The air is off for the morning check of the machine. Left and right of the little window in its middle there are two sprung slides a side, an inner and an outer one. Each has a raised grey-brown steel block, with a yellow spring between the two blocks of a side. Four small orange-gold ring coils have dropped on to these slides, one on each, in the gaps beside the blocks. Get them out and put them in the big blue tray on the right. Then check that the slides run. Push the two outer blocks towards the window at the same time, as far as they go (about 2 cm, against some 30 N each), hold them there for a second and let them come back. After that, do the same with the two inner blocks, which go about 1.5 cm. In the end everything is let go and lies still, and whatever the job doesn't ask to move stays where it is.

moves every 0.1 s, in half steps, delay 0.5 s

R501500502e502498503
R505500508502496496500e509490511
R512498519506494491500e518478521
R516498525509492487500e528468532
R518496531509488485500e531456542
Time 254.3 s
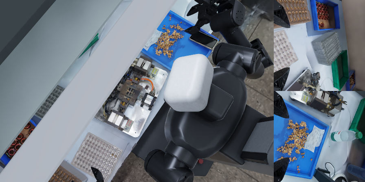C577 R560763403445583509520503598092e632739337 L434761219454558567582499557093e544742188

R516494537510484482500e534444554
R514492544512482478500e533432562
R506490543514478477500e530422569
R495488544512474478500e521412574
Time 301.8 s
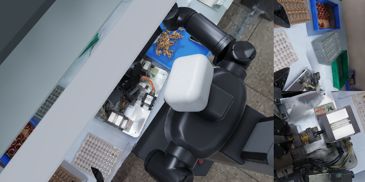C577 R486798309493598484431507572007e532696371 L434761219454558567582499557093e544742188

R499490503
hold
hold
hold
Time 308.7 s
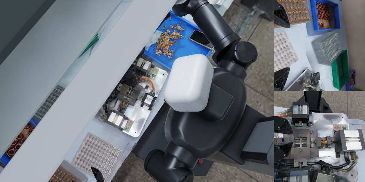C577 R488784321515593467414529543017e539685379 L434761219454558567582499557093e544742188

R497520476
R497508492
R498502497
hold
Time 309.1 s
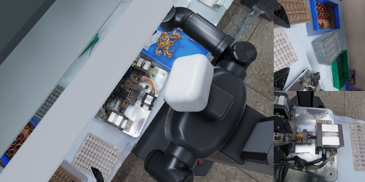C577 R477790308516593467413529540017e527690366 L434761219454558567582499557093e544742188

hold
hold
hold
hold
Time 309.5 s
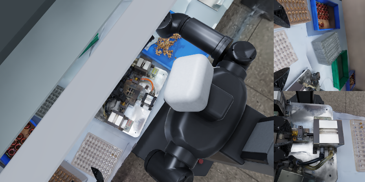C577 R476794306517593468413529540017e525695362 L434761219454558567582499557093e544742188

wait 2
R500508496
R500516493
R500520493
R500522496
R499520498
R499516498
R498512501e504520495
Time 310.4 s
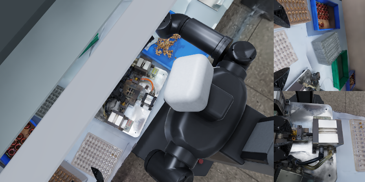C577 R475795305517593468413530540017e524695361 L434761219454558567582499557093e544742188

R498508501e505520497
R503502498
hold
R500500500502500499482
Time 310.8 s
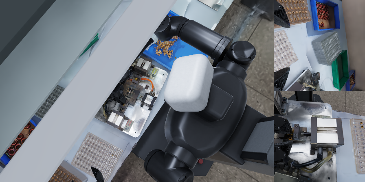C577 R476799303517593468413530540017e524698360 L434761219454558567582499557093e544742188

R500502500502500499482
R500502500500500500489
R503502501499500498492e504510502
R503502501499500498492
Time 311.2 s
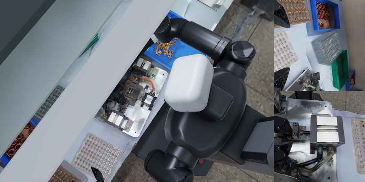C577 R475800303517593468413529540017e525700360 L434761219454558567582499557093e544742188

R503502501500500500492
R503498501
R504494502
R505480504
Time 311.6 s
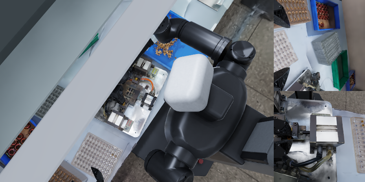C577 R475800303517593468413529539008e524700359 L434761219454558567582499557093e544742188

R504468507
R502464506
R500464507
R499478503
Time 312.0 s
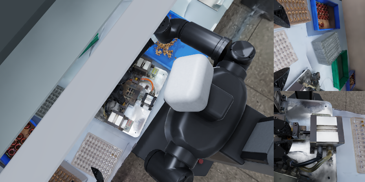C577 R475800303517593468413529539008e525701360 L434761219454558567582499557093e544742188

R497490502
hold
hold
R503486508
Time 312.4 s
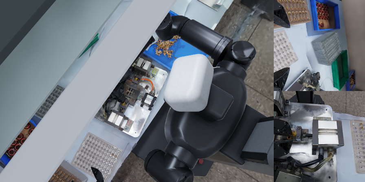C577 R476795305517593468413530539008e525698362 L434761219454558567582499557093e544742188

R507474515503496501492
R524460537505490504492
R540452555507484507492 Le505486482
R563466581511486510492 L504502507497504499495e506480472
R578482585513486513492 L510504512493508497495
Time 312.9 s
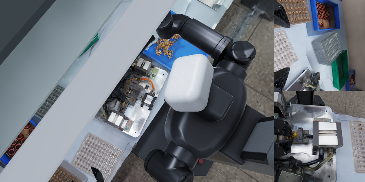C577 R476793305517593468413530539008e526696363 L434761219454558567582499557093e544742187

R590494592513488513492 L518504536488516496482
R591496591513488513492 L526506552481524493484
R591498591514486515492 L537510569477534491469e459458436
R593498590514486515492 L542512577476538489476e441454433
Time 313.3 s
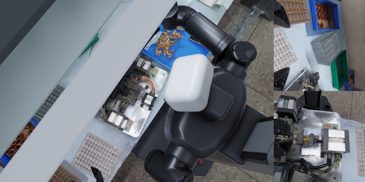C577 R483785313517595473409525534008e532690372 L434761219454558567582499557092e544741186

R594498592514488515492 L545514582476542489466
R595496594516488514492 L547514584478544488476
R593500586515490512492 L547516584480544487469
R591504580513492509492 L545514585483544487478
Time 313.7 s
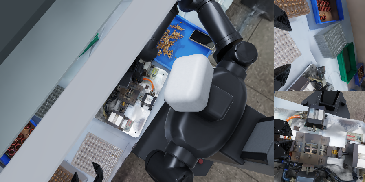C577 R501784332510598483405514528008e550683386 L438762226465567566589501546075e541736179

R592516570510500508492 L547514584485544488474
R591524561509508506492 L545516582487544487483
R591540546503520505492 L540518574487538487486
R587550537502526506492 L535518566488534489493
